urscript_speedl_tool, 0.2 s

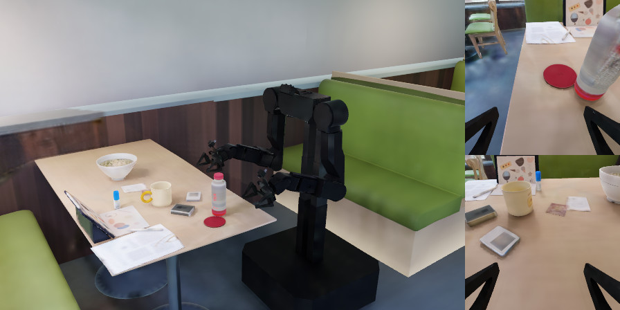R -146 788 1978, -78 36 -51, -55 2 84, 99. L 78 794 1609, -81 36 -46, -50 -1 87, 99. Base. Camera 879, 0 34 94, 100 0 0

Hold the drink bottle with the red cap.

speedl(in_tool([0.000, 0.000, 0.000, 0.00, 0.00, 0.00]), a=5) # right
rq_move(3) # right
speedl(in_tool([0.000, 0.000, 0.000, 0.00, 0.00, 0.00]), a=5) # left
rq_move(1) # left
set_base([0.042, 0.029, 0.00])
